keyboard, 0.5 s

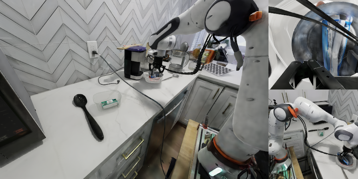R 206 347 809, -2 100 -6, 91 -1 -42, 58. Camera 408, 3 53 85, 100 -6 0

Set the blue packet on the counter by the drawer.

> x58
